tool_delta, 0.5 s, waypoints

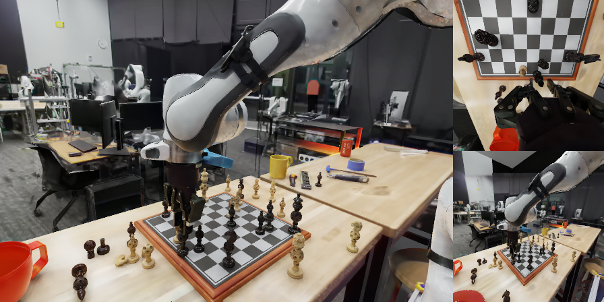R -88 322 525, 0 100 -1, 67 0 -74, 39. Camera 418, 1 25 97, 100 -5 0

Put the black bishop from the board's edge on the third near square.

R501500501500500500461
